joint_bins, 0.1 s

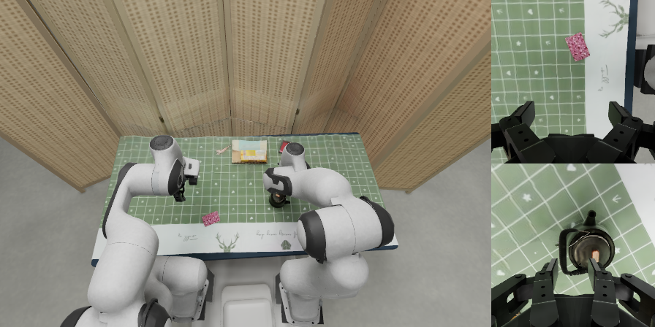R joints -3 -1 13 -148 1 147 83, 436 -182 135, 0 0 -100, -87 50 0, 36. L joints 0 -41 0 -154 0 112 44, 323 251 317, -2 0 -100, -100 -1 2, 85. Camera -87 -7 1261, 49 1 -87, 3 -100 0

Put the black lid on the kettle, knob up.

128 128 128 128 128 128 128 107 128 128 128 128 128 128 128 255
